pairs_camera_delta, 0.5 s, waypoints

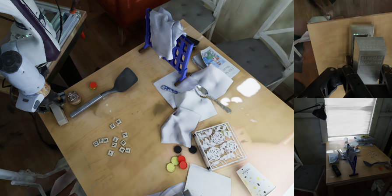R -395 48 879, -1 45 89, 85 -46 24, 37. Camera 820, 0 -45 -89

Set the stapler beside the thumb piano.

position x=+0 y=-1 z=-1 rotation rx=+0.2 ry=+0.6 rz=+0.1 grip=+27
